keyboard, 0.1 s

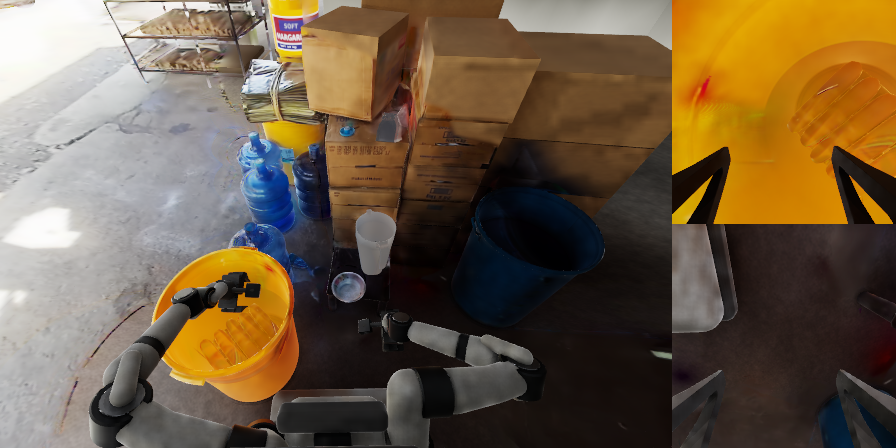R 171 1039 404, 2 100 2, 0 -2 100, 89. L -316 903 498, 30 88 37, -3 40 -92, 79. Camera 1414, -1 74 67, 100 1 0

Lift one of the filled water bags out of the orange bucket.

L> d5 f25 w2 k2 e4 j3 x7
